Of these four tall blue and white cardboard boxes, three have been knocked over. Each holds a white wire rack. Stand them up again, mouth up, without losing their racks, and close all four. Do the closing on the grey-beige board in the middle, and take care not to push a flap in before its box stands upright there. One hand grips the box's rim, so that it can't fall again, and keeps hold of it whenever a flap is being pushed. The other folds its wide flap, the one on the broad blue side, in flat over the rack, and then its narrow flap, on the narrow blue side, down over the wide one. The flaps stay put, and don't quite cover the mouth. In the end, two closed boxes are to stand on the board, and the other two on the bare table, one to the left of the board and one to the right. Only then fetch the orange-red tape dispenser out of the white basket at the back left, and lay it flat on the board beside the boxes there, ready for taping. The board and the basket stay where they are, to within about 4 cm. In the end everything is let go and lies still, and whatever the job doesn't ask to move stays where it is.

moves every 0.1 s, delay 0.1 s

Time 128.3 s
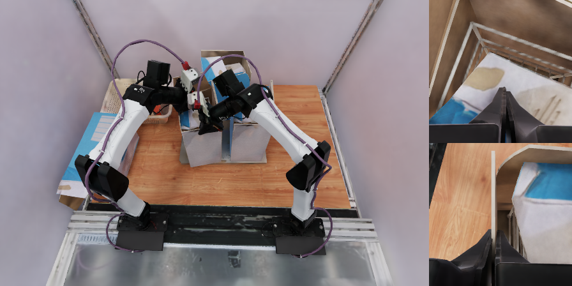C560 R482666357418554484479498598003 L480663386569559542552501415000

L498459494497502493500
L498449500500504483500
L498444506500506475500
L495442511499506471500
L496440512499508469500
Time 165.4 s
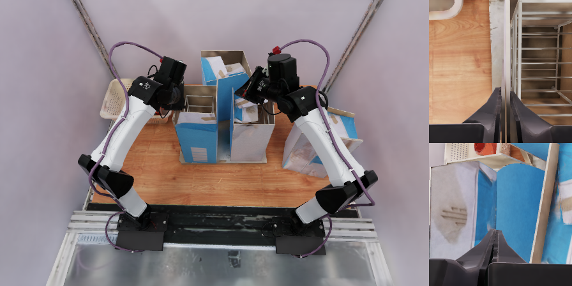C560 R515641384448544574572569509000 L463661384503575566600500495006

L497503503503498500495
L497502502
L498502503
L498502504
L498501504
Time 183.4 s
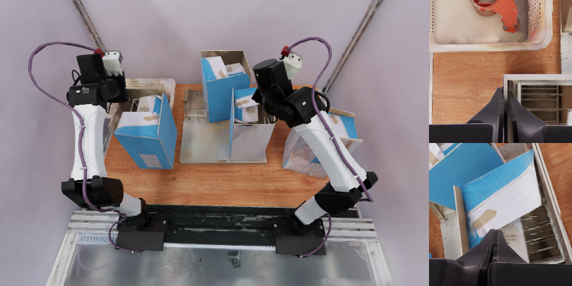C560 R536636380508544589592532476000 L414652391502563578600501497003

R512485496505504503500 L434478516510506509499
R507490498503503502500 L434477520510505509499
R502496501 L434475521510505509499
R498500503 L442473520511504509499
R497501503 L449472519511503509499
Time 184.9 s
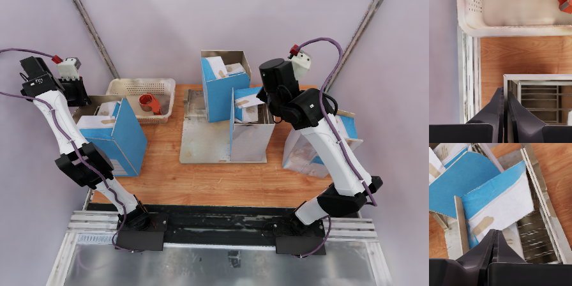C560 R539632379511541591590535474000 L378660393504570571600498496003

L495490508505501504499
L496494505503500503499
L498497502
L498499501
hold
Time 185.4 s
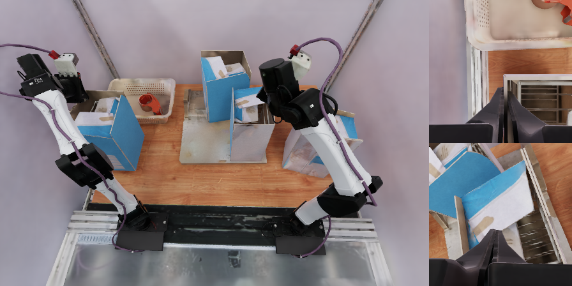C560 R539632379511541591590535474000 L376658395503566575600501495003

L500502499
L500502499
L500502499
L499502498
L499502498
L499502499
L500502499
L500502499
L500502499
L499502499
L499502499
L500502499
L498506502500500500499
L496509506502500501499
L495514507
L496512508503500501499
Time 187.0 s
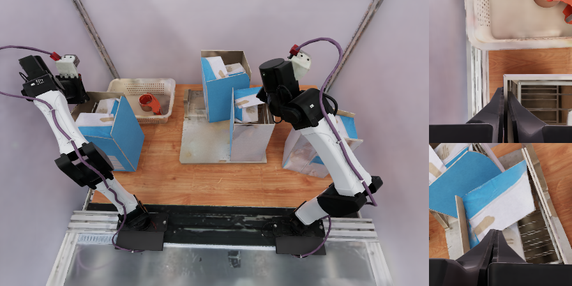C560 R539632379510541591590535474000 L376661396503567574600500495003

L498507506504500502499
L499502503505500503499
L500501501504500502499
L500501500503500502499
L501500500
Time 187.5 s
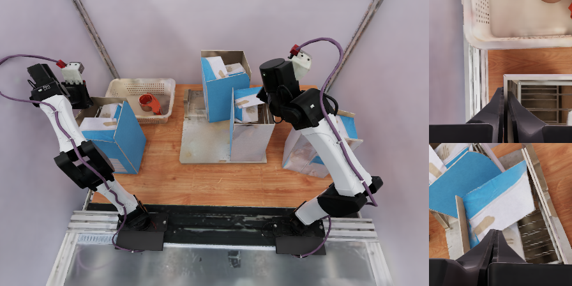C560 R539632379510540591590535474000 L375669397504568574600500495003

L501503500502500501499
L500503500
L499503501
L498503502
L498503503
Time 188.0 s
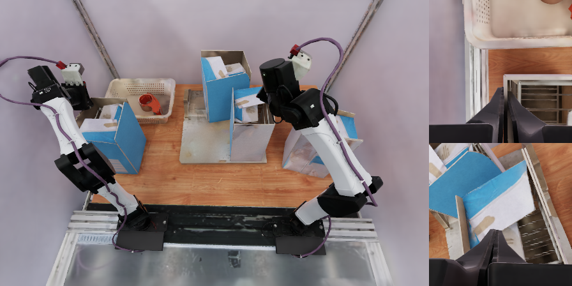C560 R539632379510540591590535474000 L375668396503566575600501496003

L498503503
L499503503
L499503502
L499503502
L500503501
L500502501
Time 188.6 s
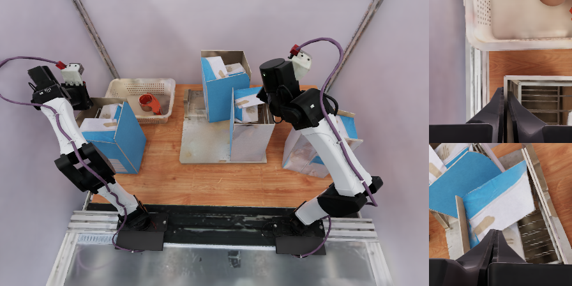C560 R539632379510540591590535474000 L375669397502566575600501496003

L500502500
L500502500
L500502500
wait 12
L501498500500500499520
L501495501501500499520
L502495500501500499517
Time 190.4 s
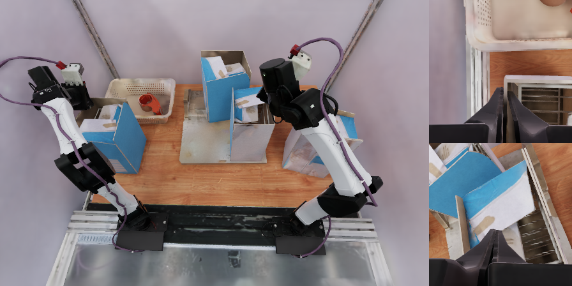C560 R539632379510540591590535474000 L375669397502566575600501496013

L504491499502500498500
L506483494504500498500
L507476491505501497500
L508464485508501497500
L510452479510502497500
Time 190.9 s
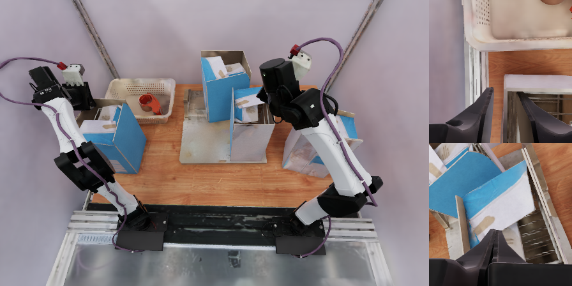C560 R539632379510540591590535474000 L375670397504566575600500495022

L505442474512498498500
L502434471513495499500
L511433495512488500500
L520436521511482499500
L524456549509478497507
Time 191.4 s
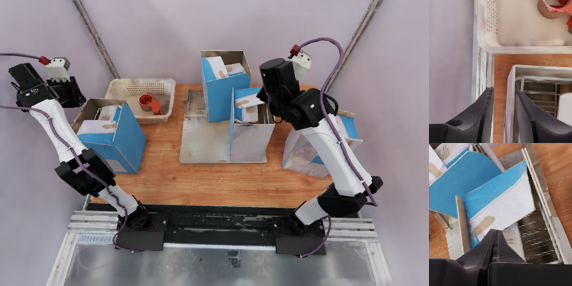C560 R539632379510540591590535474000 L373654393499558581600501500022

L521479566507477495507
L514505568504473493523
L512517565502471493519
L523515556503470495534
L532506550506469498521
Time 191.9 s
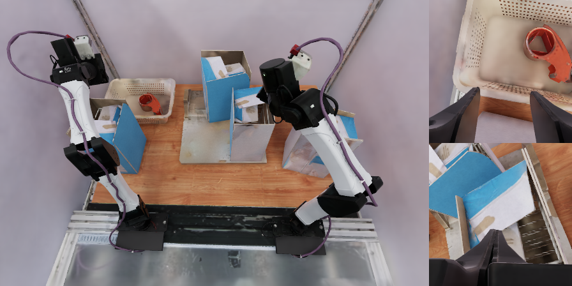C560 R539632379510540591590535474000 L388656418487559580598498517049

L534508543508467498531
L532515539509465498517
L525530529509461497517
L521540522509459496506
L516551510508458496500
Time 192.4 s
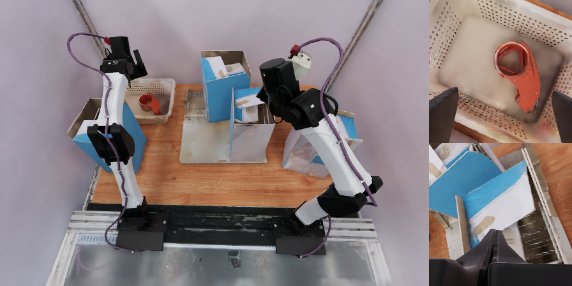C560 R539632379510540591590535474000 L408671435466561572590499543086

L514560503506459496500
L508569503503463497500
L504572507501467497500
L498567509500473497500
L494556510500478497500
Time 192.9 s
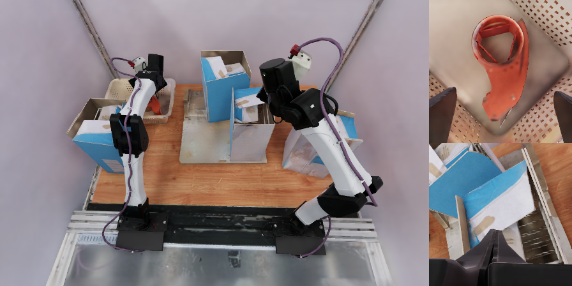C560 R539632379510540591590535474000 L418705439445566551568499573088

L491532507501484500500
L490513505503488502500
L489496501504491503500
L489488499504492503500
L490484499504493503500
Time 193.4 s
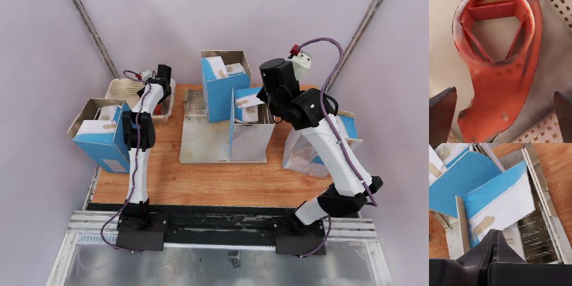C560 R539632379510540591590535474000 L418719441442569544561501579088

L490485499504494503500
L490486498503494503500
L490489497502494503500
L491489497502495503500
L493491498502496502500
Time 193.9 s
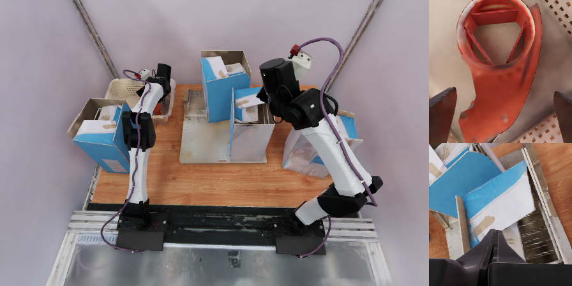C560 R539632379510540591590535474000 L417717442440567544559500581088

L496496498
L498497498
L500498499
L500498500
L501498500
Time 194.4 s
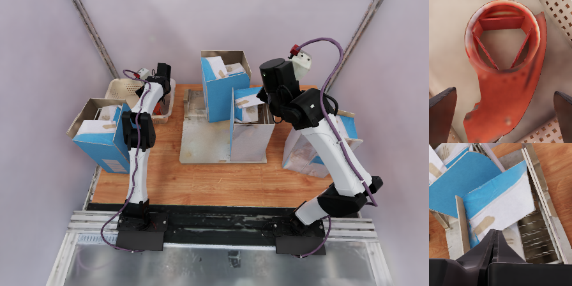C560 R539632379510540591590535474000 L415716441438565543557500582088

L501498500
L501498500
L501498500
L500498500
hold
hold
L501498500
L501498500
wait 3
L501498501
L501497501
L501497501
L498504507502500500500
L495512513
L491523516
L489533518
L490536515
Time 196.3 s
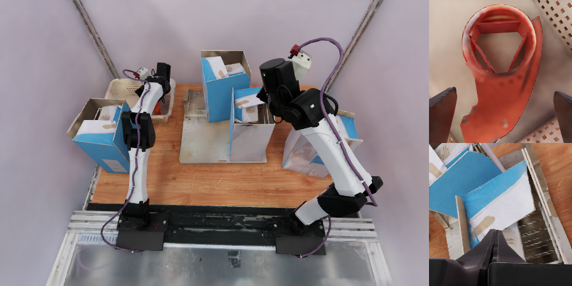C560 R539632379510540591590535474000 L415715443438564545557498582088

L491541511
L494541507
L497536505497500499500
L498535502496500499500
L499530501496500499500
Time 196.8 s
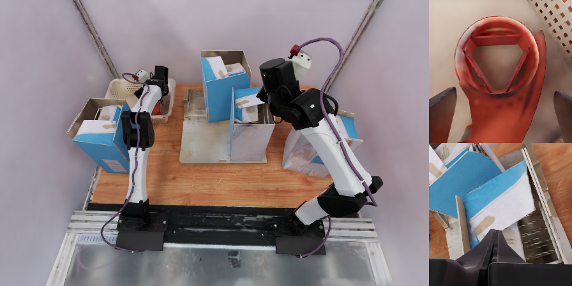C560 R539632379510540591590535474000 L411721445437564545556497583088

L500526502497500499500
L500525502497500499500
L500525502497500499500
L500525502497500499500
L500523501497500499500
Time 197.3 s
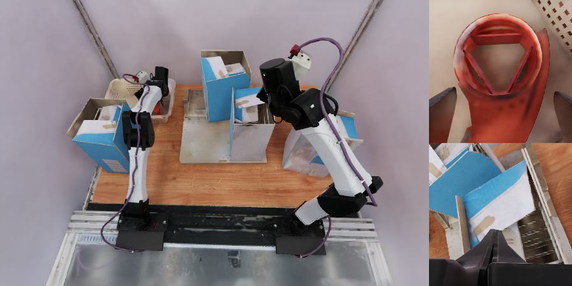C560 R539632379510540591590535474000 L411724445437564544556499583088

L500515500497500500460
L500504499498500500460
L500483502501500500460
L500470502502500500460
L500471501502500500460
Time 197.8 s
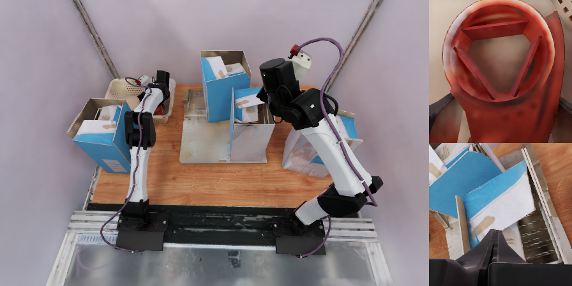C560 R539632379510540591590535474000 L412729445438567542557501582072

L499476501502500501460
L498485498
L498486497
L498486498
L498486498
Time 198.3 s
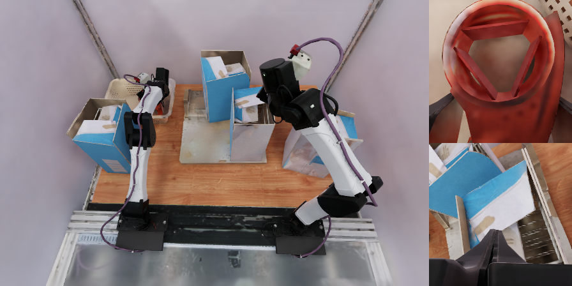C560 R539632379510540591590535474000 L412726446439567542557500582072

L498486499
L498486500
L498486500
L498486501
L498486502503499501490
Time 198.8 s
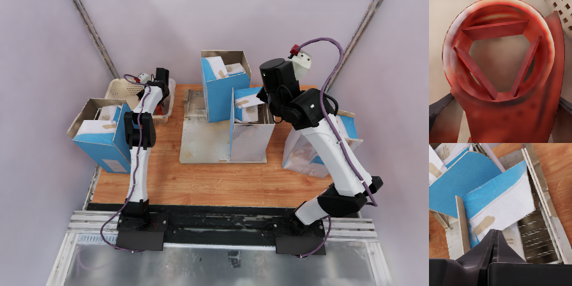C560 R539632379510540591590535474000 L412726445438567541557502582072

L499486501503499501490
L499488501
L499491501
L499496501
L499502500
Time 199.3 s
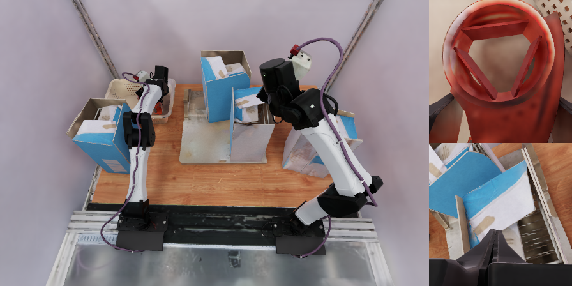C560 R539632379510540591590535474000 L412722445438566543557499582072

L500505500
L500505500
L500505500
L500505500
L501505500
L501505500
L501505501
L500505500
L500505500
L502499500501499499490
L503492500503499499490
L506478497505499499490
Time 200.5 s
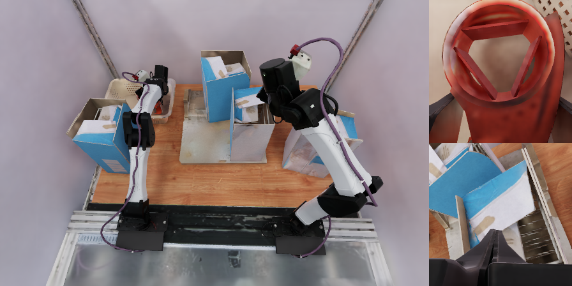C560 R539632379510540591590535474000 L411722445438565543556499583072

L508464494507498499490
L510450490509498500490
L513437490511499500490
L519426489513500500490
L522420490514501499490
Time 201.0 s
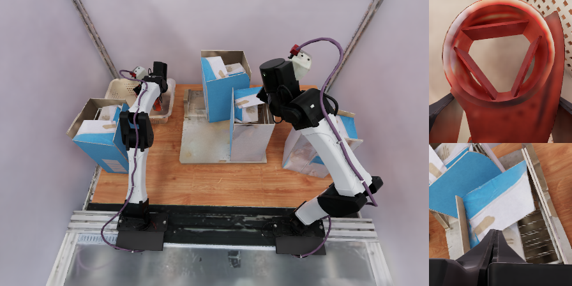C560 R539632379510540591590535474000 L412710444437562547554493584072

L527438481510505499490
L530455473505508500490
L533470467502511501490
L526480479502509500490
L527487481502510501490
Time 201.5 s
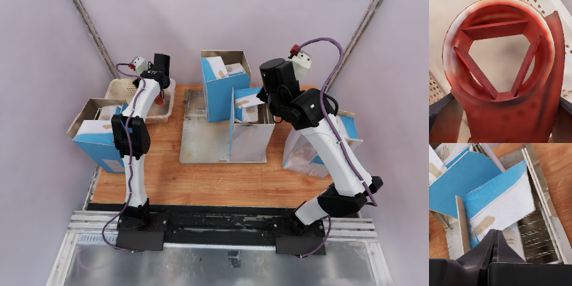C560 R539632379510540591590535474000 L422691435440557556560485579072

L529491479501511501490
L533496470498513501490
L532492476499512501490
L535489478501513500490
L536494478501514500490
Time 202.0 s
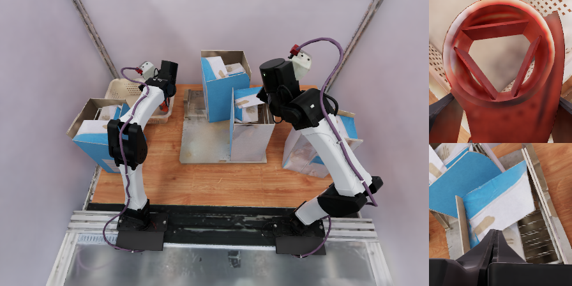C560 R539632379510540591590535474000 L431689426445557562568488572072

L538501472498515501490
L534502477498513500490
L536501478499513500490
L536503477499514500490
L539507472498515500490
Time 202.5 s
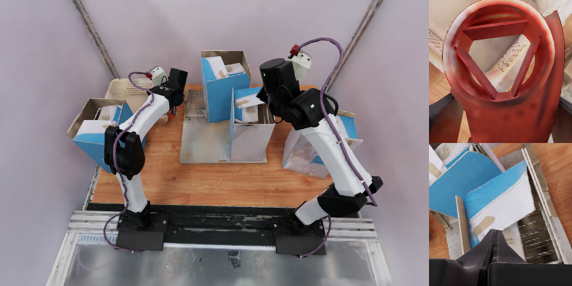C560 R539632379510540591590535474000 L442688416453557567577490563072

L535505477499514500490
L536506479499514499490
L536509479499514499490
L540514475498515499490
L536513479498514499490
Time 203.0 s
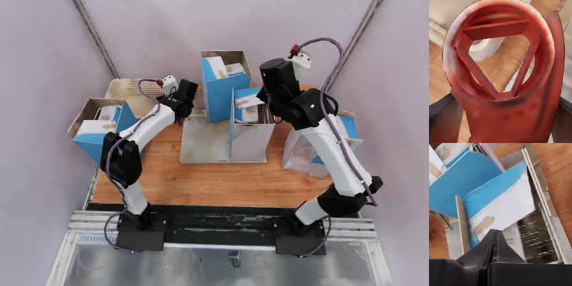C560 R539632379510540591590535474000 L454691407461557572586493551072

L535517481498514498490
L534522484498514498490
L537529482496516498490
L534525485496515498490
L533526488496514497490
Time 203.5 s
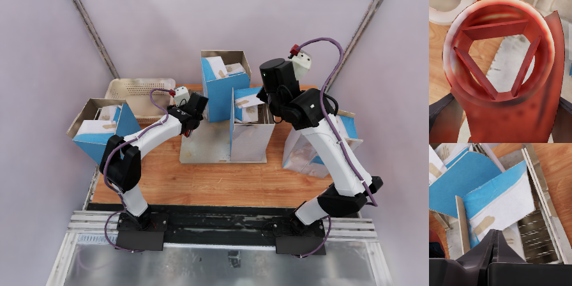C560 R539632379510540591590535474000 L464698399470559575592496539072

L528526492497513497490
L526529493496512498490
L522526494496511499490
L521525496495510499490
L519527497495509499490
